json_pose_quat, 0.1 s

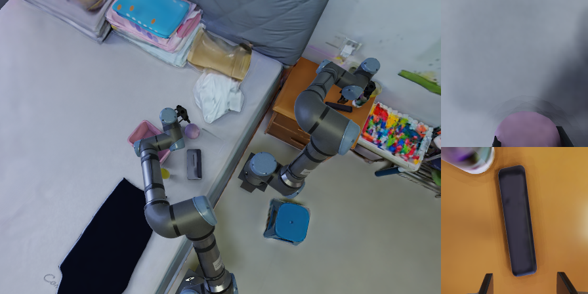R -209 -906 104, 0 0 -100, -16 99 0, 58. L 541 -329 43, 23 -11 -97, -88 41 -26, 47. Camera 46 -6 1445, 13 -24 -96, -88 -48 0
{"right": {"position": [-0.209, -0.906, 0.104], "rotation": [0.002, -0.082, 0.997, -0.002], "gripper": 0.058}, "left": {"position": [0.541, -0.329, 0.043], "rotation": [0.069, -0.533, 0.836, -0.110], "gripper": 0.047}}

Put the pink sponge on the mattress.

{"left": {"position": [0.540, -0.329, 0.039], "rotation": [0.071, -0.532, 0.837, -0.108], "gripper": 0.079}}
